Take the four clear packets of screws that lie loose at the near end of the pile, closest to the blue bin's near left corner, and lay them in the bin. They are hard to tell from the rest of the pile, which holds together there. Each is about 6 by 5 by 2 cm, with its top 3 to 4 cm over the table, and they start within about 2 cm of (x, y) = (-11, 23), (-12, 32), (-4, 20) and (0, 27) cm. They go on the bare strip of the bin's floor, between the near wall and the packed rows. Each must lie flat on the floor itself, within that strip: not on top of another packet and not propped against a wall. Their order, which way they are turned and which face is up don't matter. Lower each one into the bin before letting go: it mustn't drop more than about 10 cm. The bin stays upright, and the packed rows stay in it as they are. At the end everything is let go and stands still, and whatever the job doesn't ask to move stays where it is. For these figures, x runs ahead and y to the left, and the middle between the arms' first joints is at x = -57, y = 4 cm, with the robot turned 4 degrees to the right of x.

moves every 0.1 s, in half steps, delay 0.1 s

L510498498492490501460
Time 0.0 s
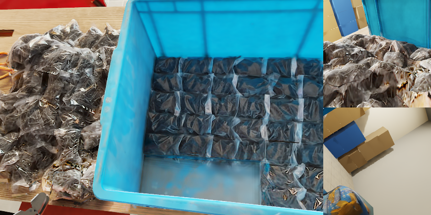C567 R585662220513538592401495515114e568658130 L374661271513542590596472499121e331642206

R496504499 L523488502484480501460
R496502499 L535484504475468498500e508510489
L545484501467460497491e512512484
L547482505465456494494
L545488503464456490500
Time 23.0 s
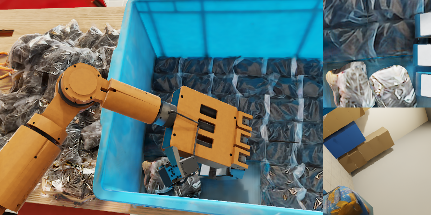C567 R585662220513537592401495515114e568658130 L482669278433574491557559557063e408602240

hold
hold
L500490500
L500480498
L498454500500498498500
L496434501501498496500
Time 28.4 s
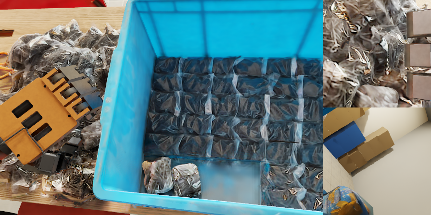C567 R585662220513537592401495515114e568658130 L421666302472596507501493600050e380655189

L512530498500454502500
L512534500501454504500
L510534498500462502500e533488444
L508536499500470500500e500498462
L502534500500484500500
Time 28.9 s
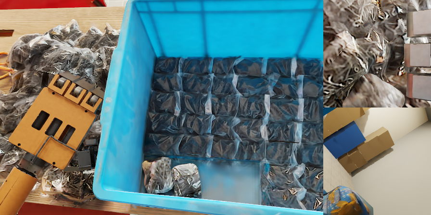C567 R585662220513537592401495515114e568658130 L424673302470595497464491593050e397653171

L500534498
L499520492e457514495
L497506484e464510490
L495502483
L497502482
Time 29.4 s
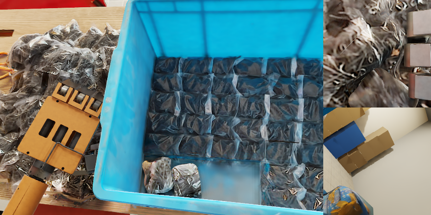C567 R585662220513537592401495515114e568658130 L424678300470595496459491591050e390654167

L497502480
L497500480
L498490488
L500482498e504500499
L488472504499494504500e535490504
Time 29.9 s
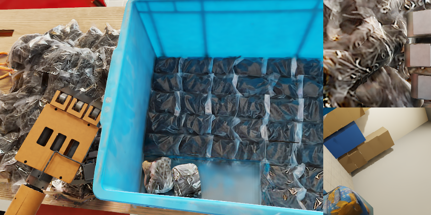C567 R585662220513537592401495515114e568658130 L424678295470595495459492591050e391654163

L475466510496488511500
L483478507497492507500
L496494503e501500504
Le488506502
hold
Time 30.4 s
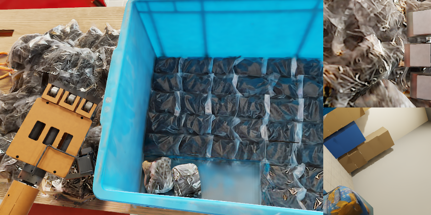C567 R585662220513537592401495515114e568658130 L421673296467594492455492589050e399651164

hold
hold
hold
hold
L501510504500498500513
L504522510500496500513
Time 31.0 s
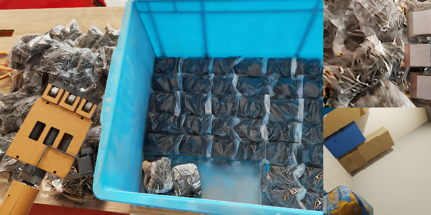C567 R585662220513537592401495515114e568658130 L420674296467594491455492589055e398652164

L503524508
L500518502
L500518500e464512502
L500518500e460512504
L499510494
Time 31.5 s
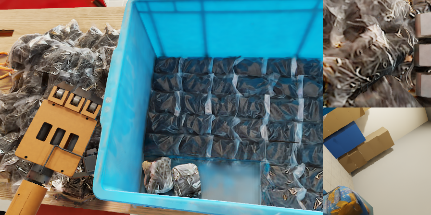C567 R585662220513537592401495515114e568658130 L421679298467594491453492588062e394653164

L504504485
L505500483
L505500483
L501502496
L497502509
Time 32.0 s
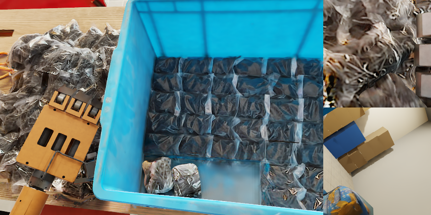C567 R585662220513537592401495515114e568658130 L422679295466594492454491588062e391654162

L497512509
L500522502
L500518500
L500510500
L502504498
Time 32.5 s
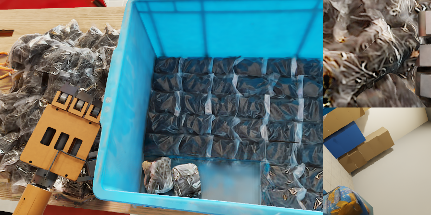C567 R585662220513537592401495515114e568658130 L421681297466594493454490588062e388655164

hold
Le490502502
Le490502502
hold
hold
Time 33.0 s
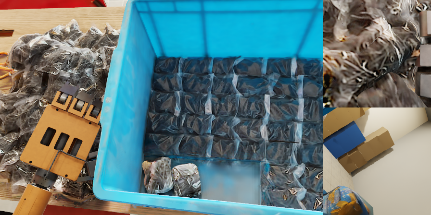C567 R585662220513537592401495515114e568658130 L421682296467594492453491588062e387655164

hold
L500502502500500500478
L499502504500500498478
L499504504
L499500506
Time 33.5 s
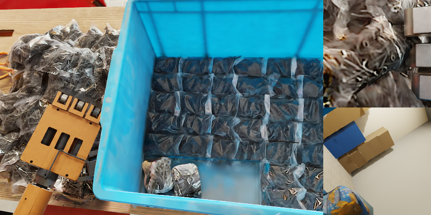C567 R585662220513537592401495515114e568658130 L422682297467594492454491588040e386655164

hold
hold
L500494500
L500488500500504500500
L498476500500510498500
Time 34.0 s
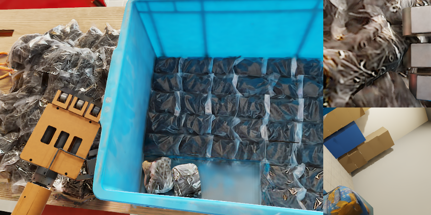C567 R585662220513537592401495515114e568658130 L422682297468594492454492589039e385655166

L496468501499514496500
L494456503501526492500
L492446503500536490500
L488452504500538490500
L489458506500538488500
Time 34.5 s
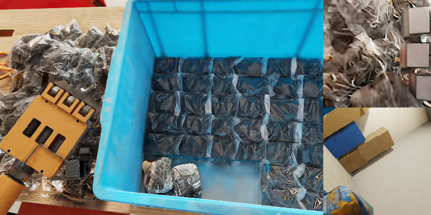C567 R585662220513537592401495515114e568658130 L420672297473596498474495597039e369657174

L491468506498532490500
L496476503497526492500
L498488502497514496500
L500496500
hold
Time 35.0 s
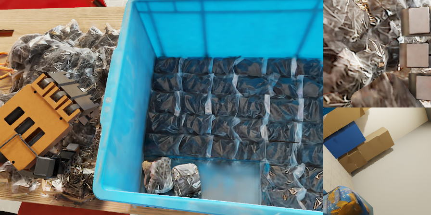C567 R585662220513537592401495515114e568658130 L418667298478598501496498600039e349654187

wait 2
L499472496498510498500
L497446492495518495500
L494408491491528495500
L494384487487536494500
L490372485487538496500
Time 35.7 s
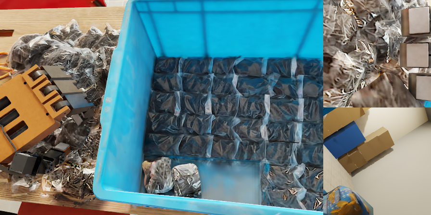C567 R585662220513537592401495515114e568658130 L418653295482598498512505599039e343649198

L488370486488534498500
L493378479486532504500
L501376480485528506500e501414607
L545400479487526510500e536420599
L587424476488526514500
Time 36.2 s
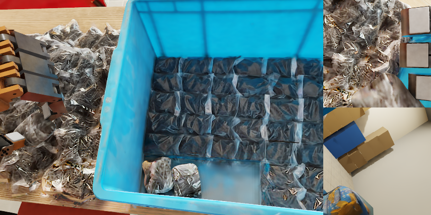C567 R585662220513537592401495515114e568658130 L418621291479597489540519590039e338629227

L610448476490524516500
L618468477494522515500
L622480476494520513500
L624488476494520513500
L626494476496520513500
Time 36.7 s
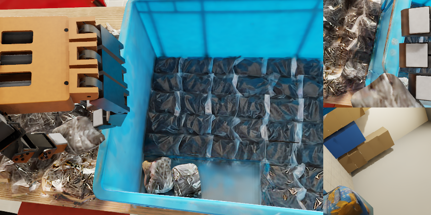C567 R585662220513537592401495515114e568658130 L448611284464592485554533577039e361612245

L628498475496518513500e630452513
L624512476496516515500e632454501
L623524472497518517500
L610550478494514515500
L600570480494510515500
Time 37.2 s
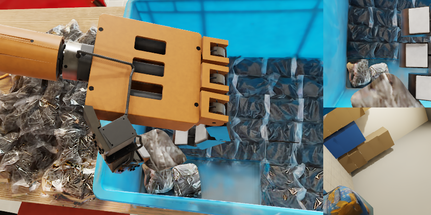C567 R585662220513537592401495515114e568658130 L480615278450586489561544566039e391600247

L573596486496504513500
L551608490498502511500e556512469
L535616492497500509500e544522471
L527622492495498507500
L517606495
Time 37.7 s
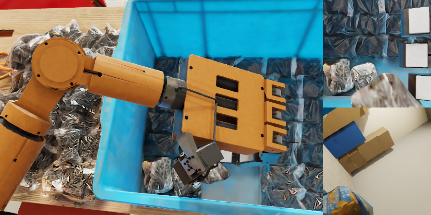C567 R585662220513537592401495515114e568658130 L495643277441580489557552564039e407599241

L512590496498500502500
L506572497
L506554497
L504536499
L502522498
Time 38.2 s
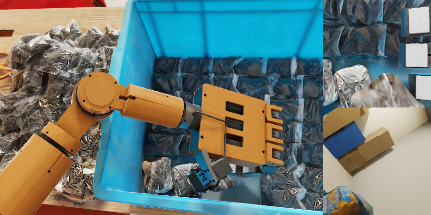C567 R585662220513537592401495515114e568658130 L497664276439578488556554563039e412601237

L500510498
hold
hold
hold
hold
L500500500500500500524
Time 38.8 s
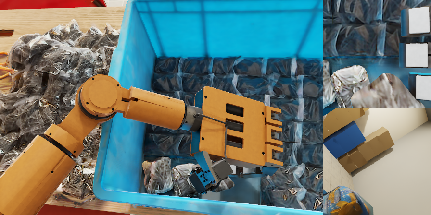C567 R585662220513537592401495515114e568658130 L497666276439579488556554563039e412600237

L502500500500500500524
L500500500500500500506
hold
hold
hold
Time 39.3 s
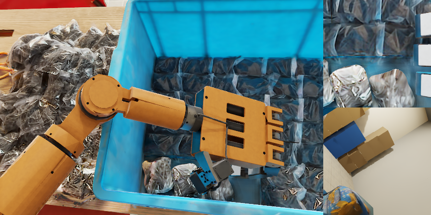C567 R585662220513537592401495515114e568658130 L498665276440579487557553563062e412600237

hold
L500490500
L500478500
L498454500
L496432501
L490404504501500494500
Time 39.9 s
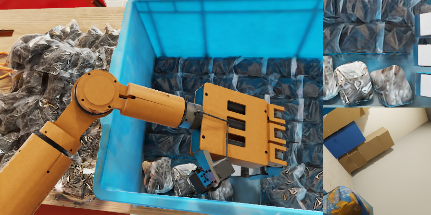C567 R585662220513537592401495515114e568658130 L498659275439578487556554562062e410601238

L485382505502498488500
L476376504503496481500
L468380503502496477500
L448390502502494475500
L430396503502492473500
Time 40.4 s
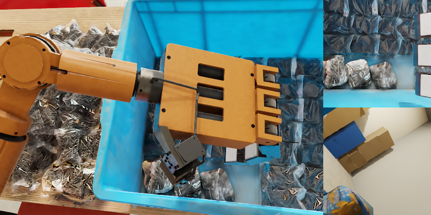C567 R585662220513537592401495515114e568658130 L492626276453587486562544565062e401604242

L434430503501494482500e456536501
L445456501502496488500e473526498
L472480501501498494500
L492496501
hold
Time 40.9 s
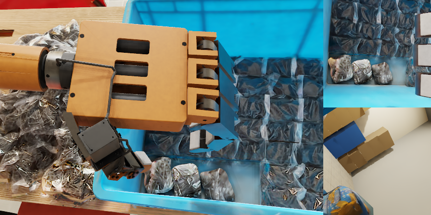C567 R585662220513537592401495515114e568658130 L479612276466593485564535568062e390612243

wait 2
L474498502502496498508
L446496507503492495508
L407496515505484495500
L383496517505478493500
L375502516507476493500
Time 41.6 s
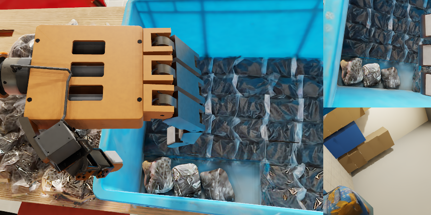C567 R585662220513537592401495515114e568658130 L465611278470594485559531575070e380618241

L373508516509474492500
L373516516509472491500
L373524516508470489500e423566437
L383548513510466486500e438584407
L394568511510462484500
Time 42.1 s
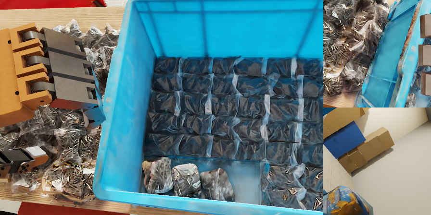C567 R585662220513537592401495515114e568658130 L432614283484598487540519590069e358635227

L428596506509458480500
L464620500509456478500
L501628492507456479500
L524626488505458479500
L546620486505460481500
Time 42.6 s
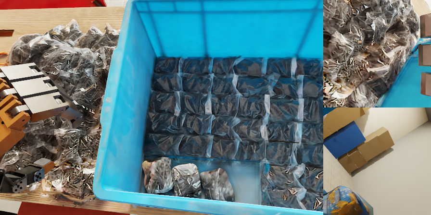C567 R585662220513537592401495515114e568658130 L420642284503600496504503600069e363656186

L562616484503462483500e649478346
L555584489502470488500e615468396
L547556488500480488500
L526528496501490494500
L508504497e499498492
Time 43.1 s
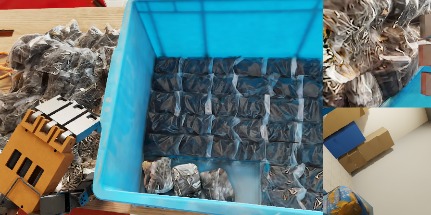C567 R585662220513537592401495515114e568658130 L433664282514599504478499598069e391653155

Le488504498
hold
hold
hold
L501516506501500504491
L502530512501500506491
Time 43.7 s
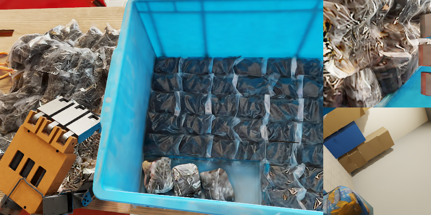C567 R585662220513537592401495515114e568658130 L433665282514599504478500598064e391653154

L504546514499498508500e481506509
L504556514500498512500e477508508
L503548506502500510500
L500540502501500508500
L502532500
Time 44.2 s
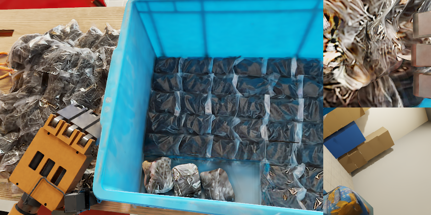C567 R585662220513537592401495515114e568658130 L433678284505600504477497597059e389653155

L502526500e482504501
L500522500e474506500
L500518498
L500514498
L500514498
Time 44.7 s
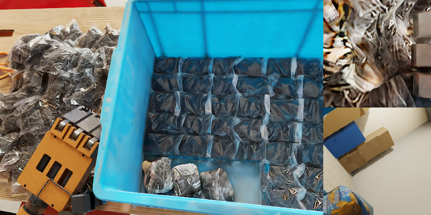C567 R585662220513537592401495515114e568658130 L434683284504600505477496597059e387654156

L500510498e484504501
L500506500e478504500
L500504500
hold
hold
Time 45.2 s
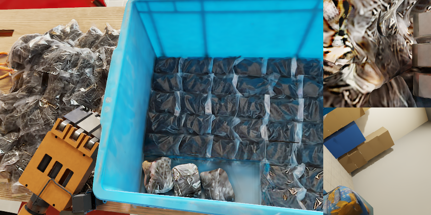C567 R585662220513537592401495515114e568658130 L434684285505600505477496597059e385654156

hold
L500502502500500500473
L501502506500500500473
L501502506
L501500506
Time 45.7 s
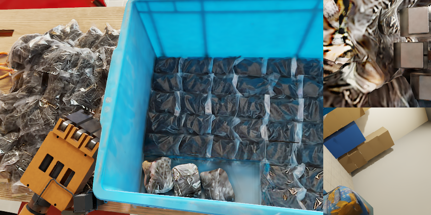C567 R585662220513537592401495515114e568658130 L434685285505600505477496597033e385654157

L501500504
Le488502502
L500496500e476504504
L498490500500504500500
L496478503500510500500
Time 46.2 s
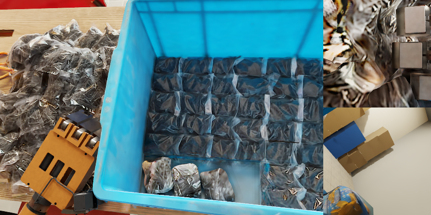C567 R585662220513537592401495515114e568658130 L434685285505600504478497597032e381655158

L497466505500514502500
L491454506501524504500
L483446507502534502500
L477454510503538504500
L480460511503540504500
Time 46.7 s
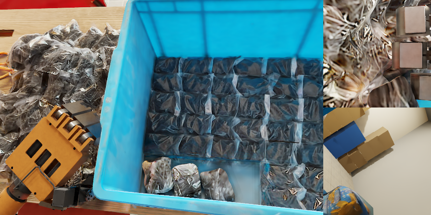C567 R585662220513537592401495515114e568658130 L432674286505600503499497600032e361657170

L482468511505532503500e446484580
L487476508502526502500e469486562
L492488503500514500500
L496496503
hold
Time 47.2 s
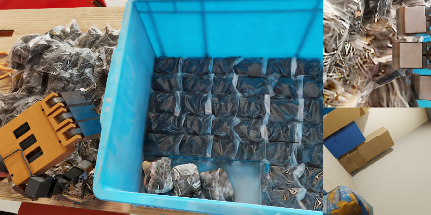C567 R585662220513537592401495515114e568658130 L429668288505600503522496598032e347654187

hold
hold
L490476502498508502500
L478452504499514504500
L465418508497522507500
L457394509493530509500
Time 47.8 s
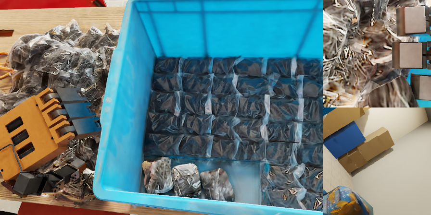C567 R585662220513537592401495515114e568658130 L426662287503600500530499596032e342650194

L459382511494532513500
L465378510494530515500
L481378509493524519500
L497376505492520526500
L529386501493514530500
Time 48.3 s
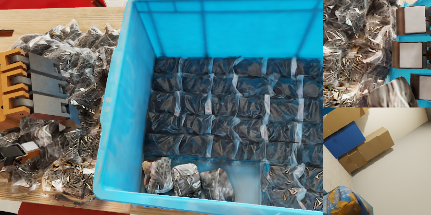C567 R585662220513537592401495515114e568658130 L419630288489599491552514584032e330628222

L559394499495512529500e555402601
L586420496498508525500e578426585
L610446488499506520500
L617464487501504516500
L619478487502504514500
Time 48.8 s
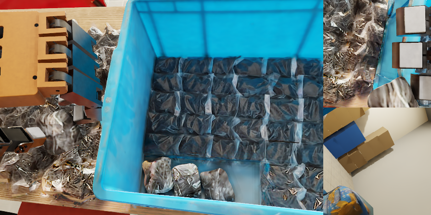C567 R585662220513537592401495515114e568658130 L439610286466593486554532578032e346607244

L621488484504504512500
L621494484504502510500e620488515
L621502484501502508500e627496506
L625508482501502508500
L623516482502502510500
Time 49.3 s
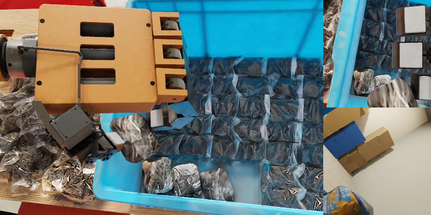C567 R585662220513537592401495515114e568658130 L471609282456589488552536577032e374601250

L621522483502502510500
L615536482502502510500e619492469
L611550482499500508500e617498459
L585578488497498509500
L565600488497500509500
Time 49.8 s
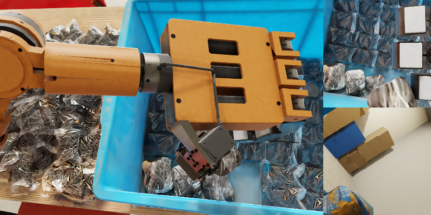C567 R585662220513537592401495515114e568658130 L501619278449585489550540577032e401597244

L545612491497500507500
L531616493
L523622494496498503500
L519622495
L514606496496500503500
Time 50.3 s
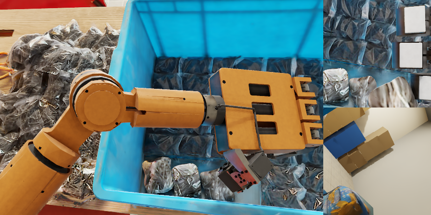C567 R585662220513537592401495515114e568658130 L510650278445582488547543577032e411603237

L509588494
L505570495
L504554497
L504534497
L502522498
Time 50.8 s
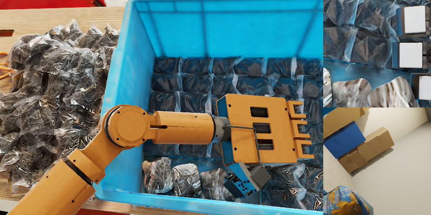C567 R585662220513537592401495515114e568658130 L512670277444582487547545576032e415606232

L502510500
hold
hold
hold
hold
L500500500500500502530
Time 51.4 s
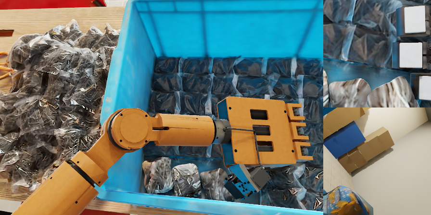C567 R585662220513537592401495515114e568658130 L512672277444582486547545576032e416605232

L500500500500500502530
L500500500500500500508
hold
hold
hold
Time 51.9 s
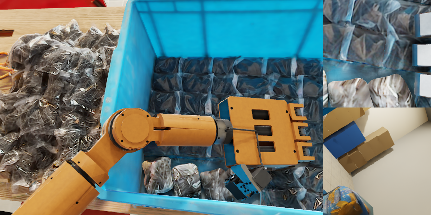C567 R585662220513537592401495515114e568658130 L512672277444582487547545576061e417605232

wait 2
L500490500
L500480500
L498458500
L496438501
L494414503502502498500
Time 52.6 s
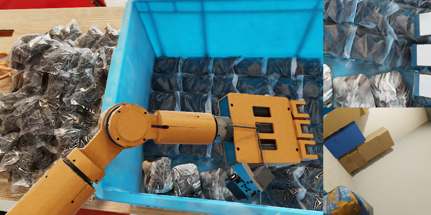C567 R585662220513537592401495515114e568658130 L513665276444582485546546576061e415605233

L492392503
L486390504502504498500
L485388506501504496500
L476388504497506492500
L468392503496508490500
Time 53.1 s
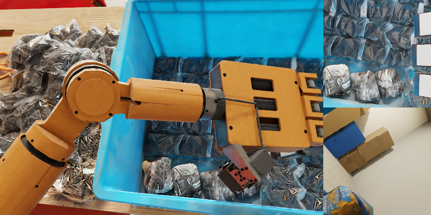C567 R585662220513537592401495515114e568658130 L509637277446583486550544574061e410599239

L453400495496508490500
L437408488495508493500e469502519
L443436487495506495500e478508512
L452464490496504499500
L475484494
